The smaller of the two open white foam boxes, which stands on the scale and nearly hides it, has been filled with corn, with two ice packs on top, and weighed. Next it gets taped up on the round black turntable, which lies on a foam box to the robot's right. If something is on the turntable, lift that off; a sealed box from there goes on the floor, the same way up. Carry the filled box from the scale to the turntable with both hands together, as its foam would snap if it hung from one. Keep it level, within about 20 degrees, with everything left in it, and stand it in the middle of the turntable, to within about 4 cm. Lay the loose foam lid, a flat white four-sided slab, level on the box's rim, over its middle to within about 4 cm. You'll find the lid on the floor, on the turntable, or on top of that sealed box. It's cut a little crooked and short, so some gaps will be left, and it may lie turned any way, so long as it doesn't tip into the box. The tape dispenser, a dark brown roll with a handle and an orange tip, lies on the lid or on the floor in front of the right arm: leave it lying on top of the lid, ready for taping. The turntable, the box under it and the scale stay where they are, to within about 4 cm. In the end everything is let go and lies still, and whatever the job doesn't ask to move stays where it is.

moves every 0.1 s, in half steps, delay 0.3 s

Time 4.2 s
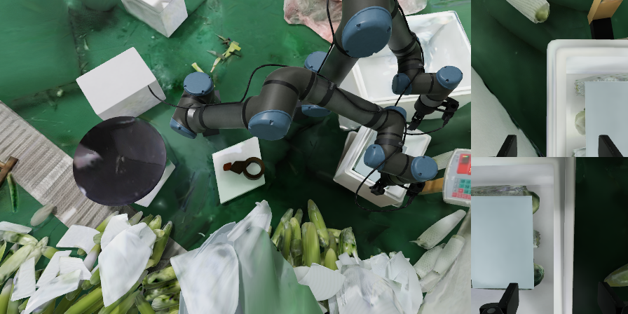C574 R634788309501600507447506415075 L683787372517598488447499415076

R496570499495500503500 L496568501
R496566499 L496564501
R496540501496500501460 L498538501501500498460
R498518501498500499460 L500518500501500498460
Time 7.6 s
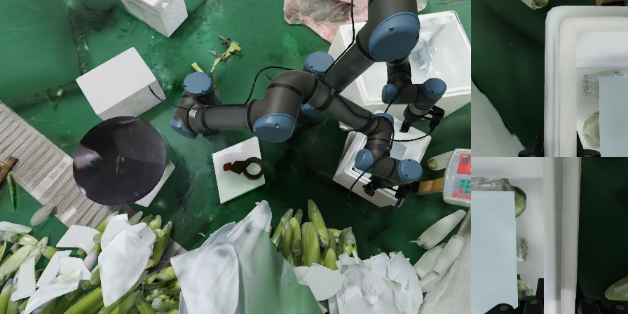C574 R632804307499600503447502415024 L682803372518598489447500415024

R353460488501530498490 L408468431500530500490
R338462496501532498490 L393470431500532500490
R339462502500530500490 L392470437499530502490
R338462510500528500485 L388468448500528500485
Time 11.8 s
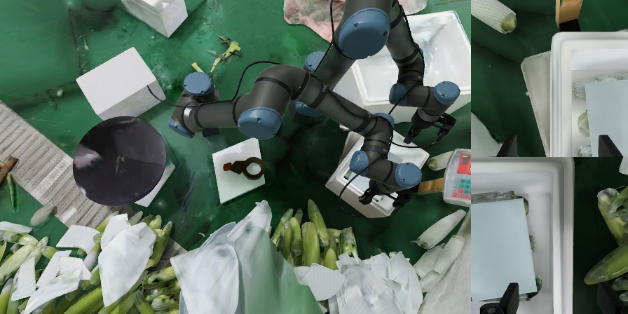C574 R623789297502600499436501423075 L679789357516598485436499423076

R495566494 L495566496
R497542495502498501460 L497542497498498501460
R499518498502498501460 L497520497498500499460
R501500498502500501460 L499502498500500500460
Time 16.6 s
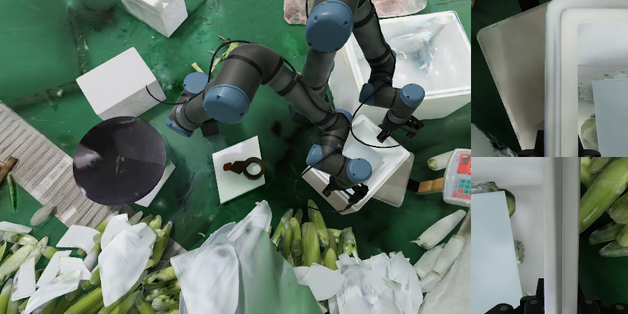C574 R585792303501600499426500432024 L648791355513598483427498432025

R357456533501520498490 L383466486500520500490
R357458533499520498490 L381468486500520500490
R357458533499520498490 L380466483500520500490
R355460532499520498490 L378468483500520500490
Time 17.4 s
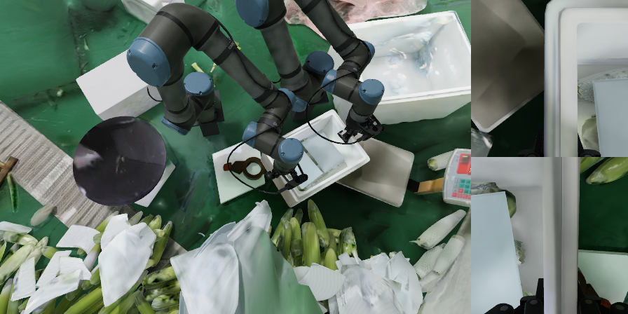C574 R531779315501600499412500453024 L605779350509598480412498452024

R353468523499518498490 L366472473498518499490
R351470523501518498490 L362474472500518500490
R352470521499518498490 L364474468500518500490
R352472521501518498490 L360476467500520500490
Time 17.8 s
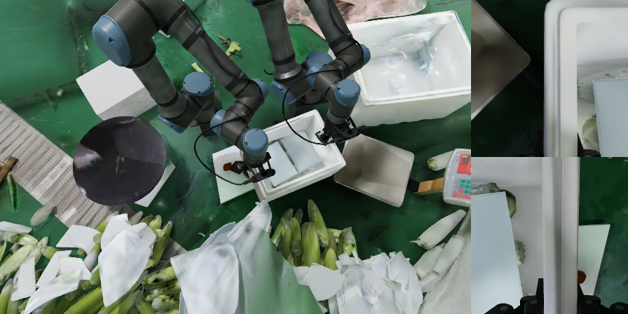C574 R504774320501600498407500464024 L582774346506598479407498464024

R352474521499518498490 L358476466498518499490
R350474520500518500490 L355478467500518500490
R350474520498518499490 L353478467500518500490
R350476520500518500490 L351478466500518500490
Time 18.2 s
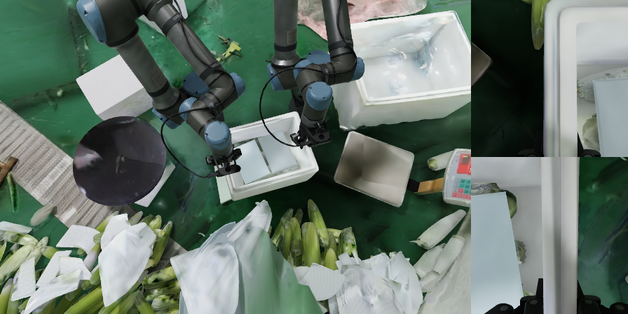C574 R477769324501600498403500475024 L557769341504598479403498475024

R351476518499518498490 L350478466498518499490
R350478520499518498490 L349480468498518499490
R350476520498518499490 L347482467498518501490
R349478522498518499490 L346484469499518502490
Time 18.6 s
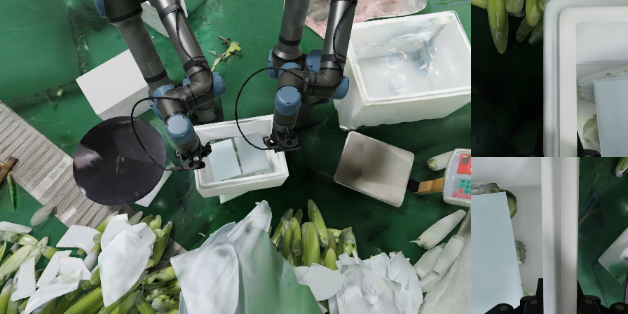C574 R449765328500600498401500486024 L530766335502598479401499486024

R351480525500518500490 L346484471500518500490
R350484526501518498490 L345484475500518500490
R352486527500518500490 L344486477498518499490
R352488529498518499490 L343490481499518502490
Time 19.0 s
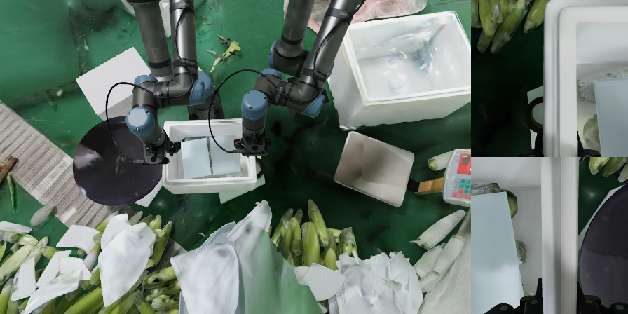C574 R422762332500600498400500498024 L503763330499598479400498497024

R353488531498518499490 L342490482500518500490
R354490534500518500490 L342492484500518500490
R356492535500518500490 L344494485498518499490
R358496537500518500490 L343498487498518499490
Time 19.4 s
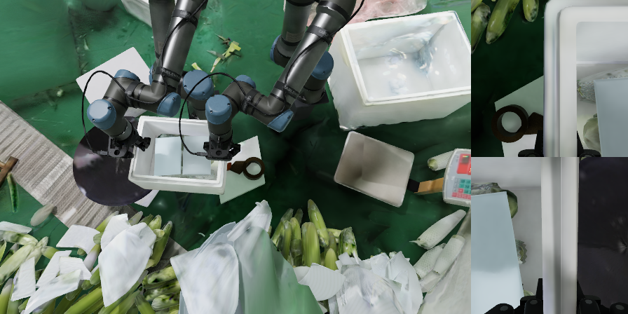C574 R395759337500600498400500509024 L475760326497598479400498509024

R358498537498518499490 L343500489500518500490
R359500538500518500490 L342504491500518500490
R362502536500518500490 L342506491499518502490
R361506538500518500490 L342508493499518502490
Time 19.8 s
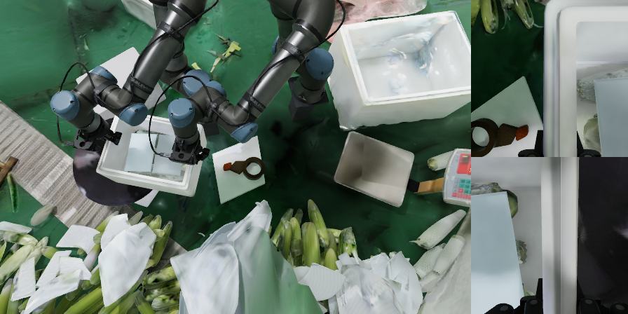C574 R372758343500600498402500519024 L451759323495598479402499519024

R362508536498516499490 L341510495500518500490
R366512537498516499490 L345514496500518500490
R371514535500516500490 L349518495500516500490
R400516529500514500490 L380520498500514500490
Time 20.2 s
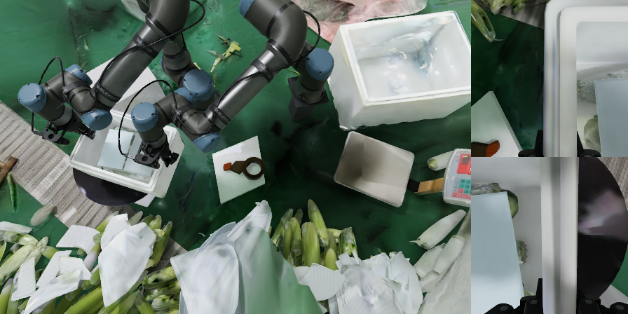C574 R346759350500600498405500530024 L423760321492598480404499529024

R420512522500510500490 L406516499500510500490
R461506511 L452508500
R482500503 L477504501
hold
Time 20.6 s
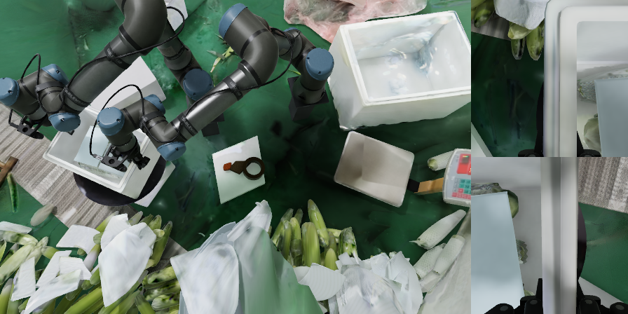C574 R322762357500600498409501541024 L395763320490598481408499540024

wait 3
R500518500 L498514501
R500538500 L498528501
R500552500 L498538501
R500550500 L498538501
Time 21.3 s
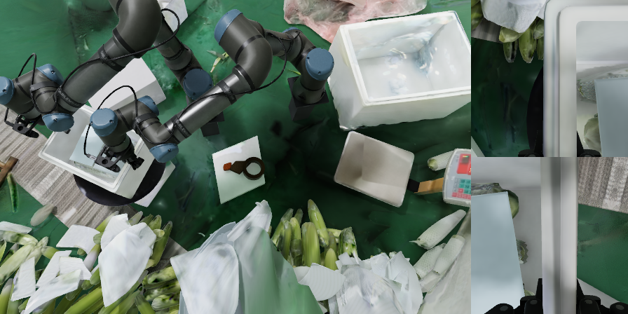C574 R318763358500600497409501542024 L390764320490598481409499541024

R500538500 L498530499
R500532500 L498526499
R500522500 L498518499
R500520500 L498516501
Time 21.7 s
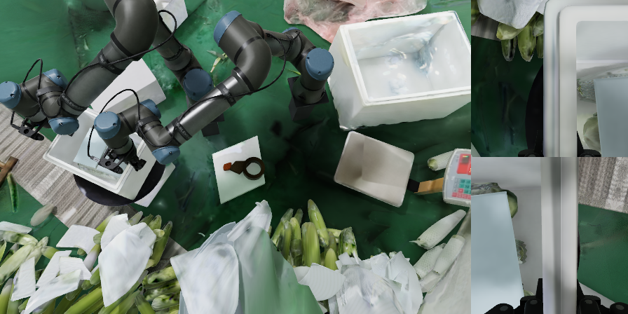C574 R318770358500600497409501542024 L390771320490598481409499541024

R500512500500500500539 L498508501499500502539
R500508500500500500539 L498504499499500502539
R502504501500500500539 L498500499500500500539
R501504502500500500531 L500498500500500500529
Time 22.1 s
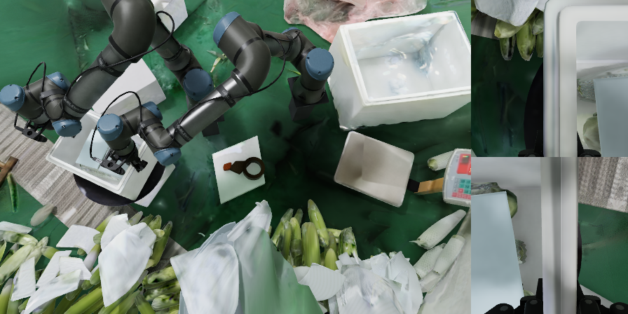C574 R318774358500600497409501542024 L390774320490598481409499541024

R501502502500500500519 L500498500500500500517
R499500502500500500507 L502504501500500500505
hold
hold
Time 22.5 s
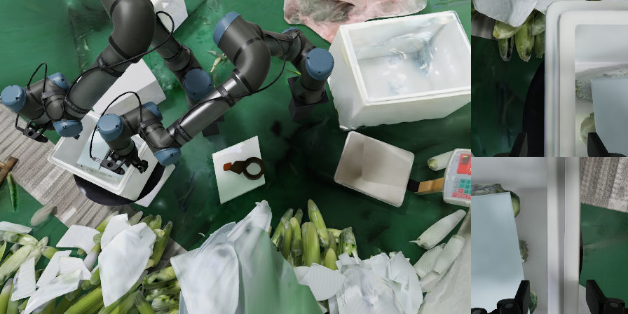C574 R319775357500600497409501542059 L390774320490598481409498541061

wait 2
R500474500 L500472500
R500448500 L500448500
R517406492499492502500 L516408501
R535384487499484504500 L532388503499502502500
R588408470498460506524 L579416509500508506524
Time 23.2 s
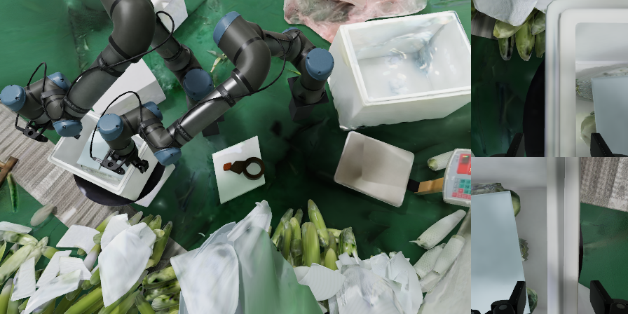C574 R319773358500600497409501542063 L390772320490598481409498541063

R625448458498444506524 L612462515502512509524
R657482451498430506524 L634508519503512511523
R655482450496432505512 L629518522501512511510
R655486450494432505500 L624540524502512509500
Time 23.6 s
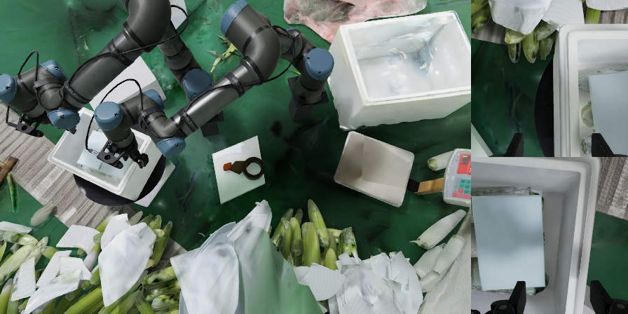C574 R325757356499600497406500533063 L395756321488597481410497543065

R655486448493432504500 L624548526500514508500
R657490449491430503500 L619562527502512509500
R657492449491430502500 L621568530502512509500
R657502451489430501500 L620576531502512509500
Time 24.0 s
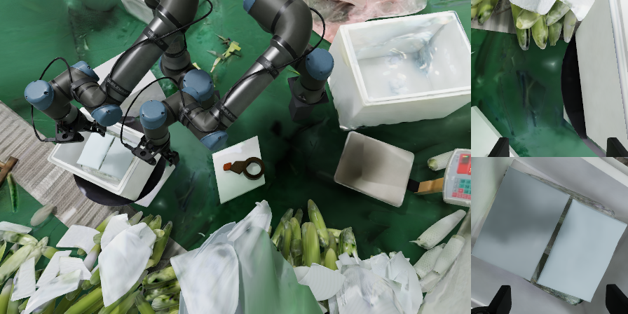C574 R356754346498600494401497485087 L422760326480597484414491551087

R657510451490430499500 L619580533500514508500
R654528452488428499500 L619586533502514509500
R652542453488428497500 L619588535502514509500
R641570461488430497500 L617588535502512509500
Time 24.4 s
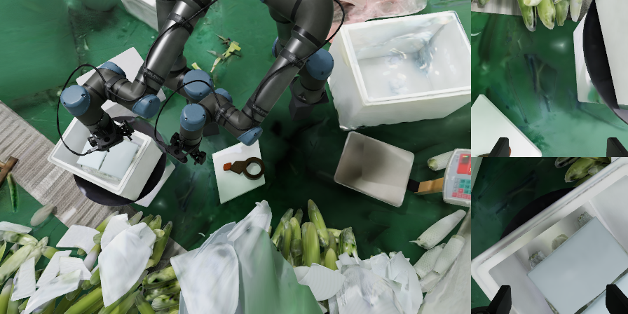C574 R385754337501599488417494444087 L444773331473595486419486558087

R632588464488430497500 L613588535502512507500
R620608469488434497500 L607586534502512507500
R615614472488436497500 L602586535502512507500
R609624478493438496500 L599584533502512507500
